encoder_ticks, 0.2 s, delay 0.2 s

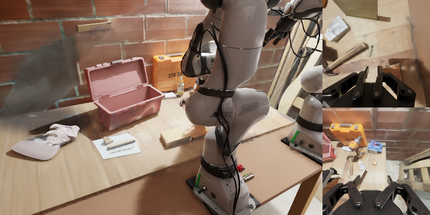R joints -5 -62 -6 -159 -1 124 -9, 353 -337 384, 48 1 -87, -1 -100 -1, 90. L joints -19 -3 -12 -151 -7 151 80, 366 48 89, 0 -7 -100, -96 28 -2, 33. Camera -408 725 633, 78 -41 -48, -47 -88 0
1995,1337,1977,242,2041,3462,1949,90,1830,2017,1908,324,1971,3761,2963,33

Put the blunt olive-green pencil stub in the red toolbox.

1995,1337,1977,242,2041,3462,1949,90,1811,2085,1892,396,1989,3750,2917,33
